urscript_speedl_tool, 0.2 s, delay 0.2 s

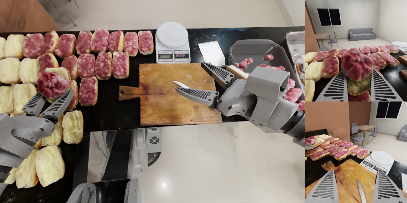R 143 345 183, -62 47 63, 71 0 70, 119. L -314 406 150, 13 37 92, 99 2 -15, 70. Camera 494, 4 96 27, 100 -4 0

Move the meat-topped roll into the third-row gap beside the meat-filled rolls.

speedl(in_tool([0.000, 0.000, 0.000, 0.00, 0.00, 0.00]), a=5) # right
rq_move(0) # right
speedl(in_tool([-0.029, -0.129, -0.030, 0.12, -0.11, -0.04]), a=5) # left
rq_move(113) # left
